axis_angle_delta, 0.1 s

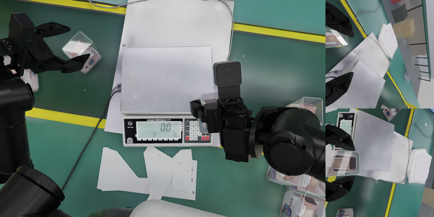R 401 46 251, 40 26 -88, 60 -80 4, 67. L 375 441 235, 75 -32 -58, -38 -92 0, 92. Camera 177 69 1008, 18 10 -98, 49 -87 0

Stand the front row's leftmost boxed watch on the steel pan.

right position: 1.6 2.8 0.0; rotation: 0.22 0.21 0.95 2.2; gripper: 2.6
